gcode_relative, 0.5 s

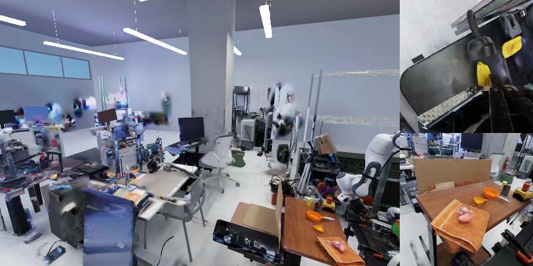R 258 -216 2, -51 -6 -86, -79 43 44, 0. Camera 747 1379 888, 46 -86 -22, -88 -47 0

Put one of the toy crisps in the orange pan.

G91 G1 X-0.2 Y-0.4 Z-0.1 A-0.1 B-0.1 C-0.1 S0.0
